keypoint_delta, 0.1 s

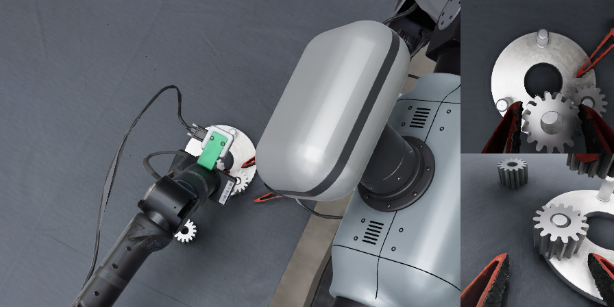R 49 1227 257, -85 44 -29, -33 -2 94, 59. L -30 1162 266, 24 86 44, 88 0 -48, 42. Camera 1242, 0 97 24, 100 0 0

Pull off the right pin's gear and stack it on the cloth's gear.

R503505501502507506506508498 L464496432459502522532502481
